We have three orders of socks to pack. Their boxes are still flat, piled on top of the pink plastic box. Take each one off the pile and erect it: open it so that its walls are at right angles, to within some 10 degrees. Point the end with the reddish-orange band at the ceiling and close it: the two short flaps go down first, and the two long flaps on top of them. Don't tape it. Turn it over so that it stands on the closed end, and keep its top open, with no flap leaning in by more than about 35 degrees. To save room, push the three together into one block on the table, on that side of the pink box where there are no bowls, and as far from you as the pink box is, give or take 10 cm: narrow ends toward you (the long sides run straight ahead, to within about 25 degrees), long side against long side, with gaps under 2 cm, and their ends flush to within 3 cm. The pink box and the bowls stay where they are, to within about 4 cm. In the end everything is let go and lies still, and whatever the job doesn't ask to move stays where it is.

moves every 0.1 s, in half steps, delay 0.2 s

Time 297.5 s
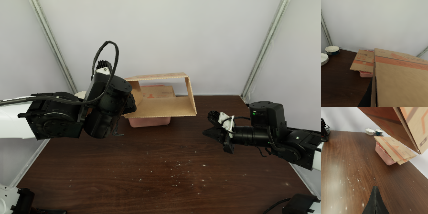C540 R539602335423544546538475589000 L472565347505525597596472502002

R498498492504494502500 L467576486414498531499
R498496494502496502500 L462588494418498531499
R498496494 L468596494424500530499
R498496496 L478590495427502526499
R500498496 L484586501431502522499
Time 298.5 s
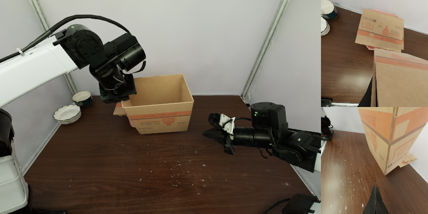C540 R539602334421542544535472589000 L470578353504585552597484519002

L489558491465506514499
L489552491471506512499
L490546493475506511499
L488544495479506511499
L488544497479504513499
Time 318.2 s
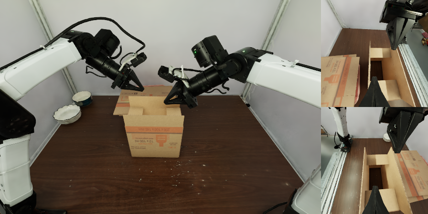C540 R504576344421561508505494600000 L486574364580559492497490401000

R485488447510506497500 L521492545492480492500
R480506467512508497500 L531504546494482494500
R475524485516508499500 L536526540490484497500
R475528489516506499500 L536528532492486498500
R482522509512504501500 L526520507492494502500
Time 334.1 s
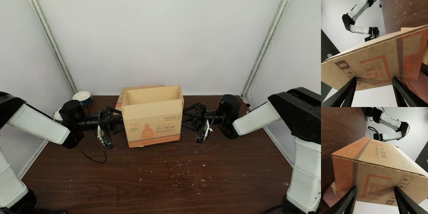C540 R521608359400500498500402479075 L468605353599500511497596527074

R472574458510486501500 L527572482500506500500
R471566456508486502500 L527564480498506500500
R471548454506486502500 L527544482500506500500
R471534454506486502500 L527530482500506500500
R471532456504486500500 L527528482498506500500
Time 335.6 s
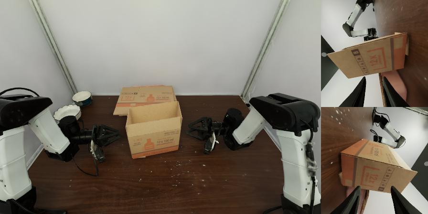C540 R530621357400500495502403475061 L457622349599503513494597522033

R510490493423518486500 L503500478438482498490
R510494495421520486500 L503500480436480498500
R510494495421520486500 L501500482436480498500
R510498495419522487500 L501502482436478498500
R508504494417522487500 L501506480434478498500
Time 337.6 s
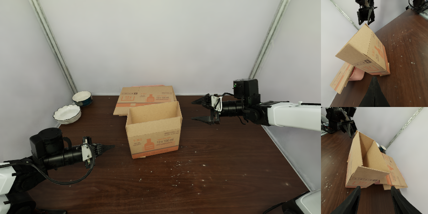C540 R532595358409531526508449586061 L458615329586525544522559423000

R506500494439536485500 L493510488445452491500
R506502494439536485500 L492500500461460492500
R506500494441538485500 L493494512476468493500
R508502496443540485500 L491492521486476495500
R508508496443542485500 L499484516494484494500
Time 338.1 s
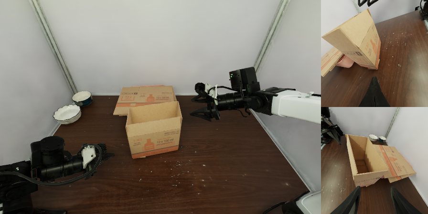C540 R530591359416545531522475594061 L458618323578538550538536415000

R506512496443544485500 L505478512498492492500
R506518498443544483500 L509474510499494490500
R504524500445546483500 L508476508500496492500
R506524500447546481500 L506482506500498494500
R506526498449548481500 L506490502
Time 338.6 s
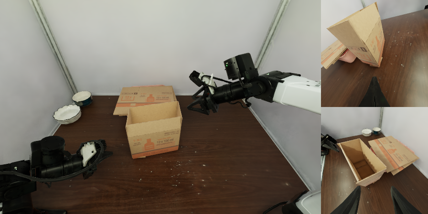C540 R529586359426557536541497591061 L456618325574539555545532417000

R506524498451550481500 L504496502
R510526497461538484500
R516528495471528486500
R520530495481516489500 L502496500
R514526495487510491500 L500496498
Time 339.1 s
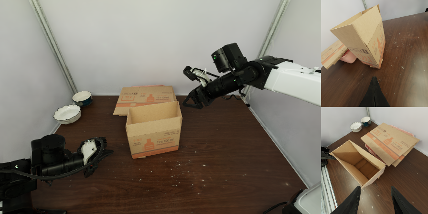C540 R527585359439570537561512578061 L457617326574539555546531417000

R508518498492506494500
R506516498492504494500
R504514498494502496500
R502510500 L500504498
L500504498
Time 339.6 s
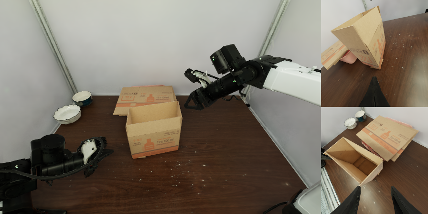C540 R529588359444574536566514574061 L457617326574538555546531417000

L498504500
hold
hold
L500504500
L500504500
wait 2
R496496502492512496500
R492496502483526491500
R488494503477538487500
R490502499475546483500
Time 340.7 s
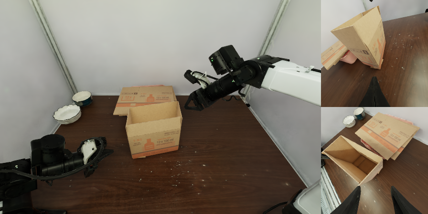C540 R529588359446576535568515572061 L457617326574538555546531417000

R498510496473552482500
R504514498473556480500
R504516500475558477500
R506518500479560475500
R508520498483558475500
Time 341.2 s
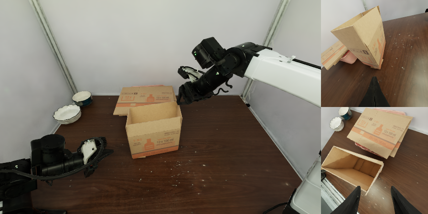C540 R523586361459584537584517552061 L457617326574538555546531417000

R512522493485556477500
R518520493489548479500
R518516495493544480500
R516514497495542480500
R512514499497542480500
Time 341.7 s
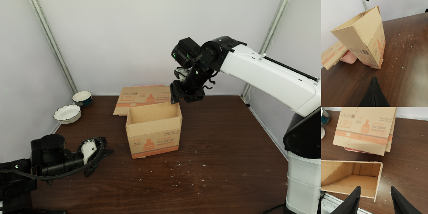C540 R519588361479590538596512525061 L457617326574538555546531417000

R514514497497534482500
R522514493497524482500
R528510490497514486500
R526502493499510488500
R520500495501506490500
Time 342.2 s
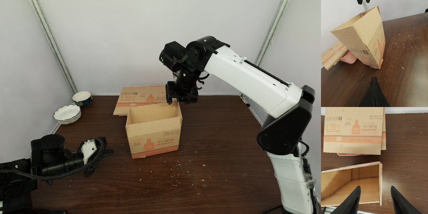C540 R517590362491592539599507508061 L457617326574538555546531417000

R518500497502506492500
R514500497502504494500
R508500498
R506500498
hold
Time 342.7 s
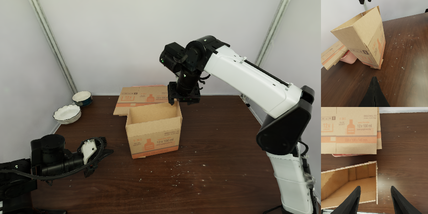C540 R520590362495592540600503505061 L457617326574538555546531417000

hold
hold
R502516500492498500500
R502530504486496501500
R502542506480494503500
R500556508474494503500
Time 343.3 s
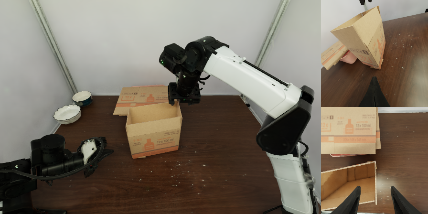C540 R520590361497592539600502504061 L457617326574538555546531417000

R498582508470496496461
R494600506467498490461
R490598501469498488475
R492586498478498493489
R494564498488498501489
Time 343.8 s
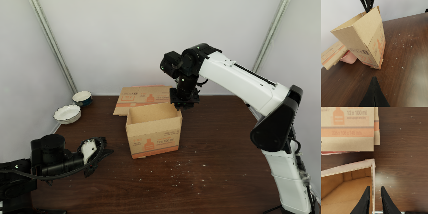C540 R521601362500596528600499504023 L457617326574538555546531417000

R494542498494498506493
R490524503499498510500
R484506509503498512487
R486506507501498510487
R490512505498498506494
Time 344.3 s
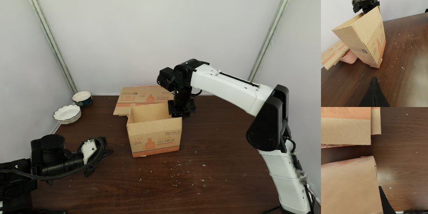C540 R522611361505598522600494505010 L457617326574538555546531417000

R494518504496498504500
R494516504494500504500
R494516504494500504500
R492476502498498508499
R492436502503496510499
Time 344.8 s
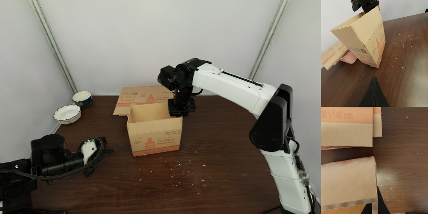C540 R521610362503597523600496505002 L457617326574538555546531417000

R492436502504496508499
R498444502504498506499
R508472494
R510488491
R506486496
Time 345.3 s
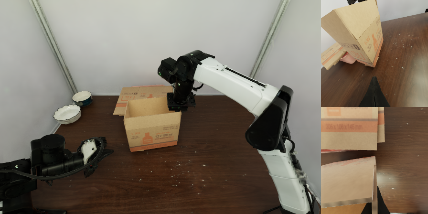C540 R519604363498597525600500505002 L457617326574538555546531417000

R504486498
R502486498
R500490500
R500494500
hold
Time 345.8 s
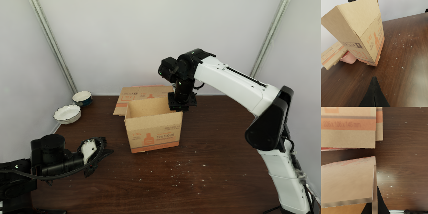C540 R520603362499597524600499506002 L457617326574538555546531417000

hold
hold
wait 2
L527494511
L553488521
L561484523
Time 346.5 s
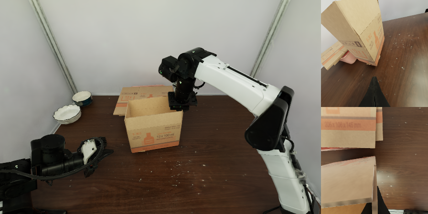C540 R520603362499597524600500506002 L457616326574538555546531417000

L576464532504498494500
L580446538507496490500
L574440538509494485500
L568452540507494488500
L556464537505494490500
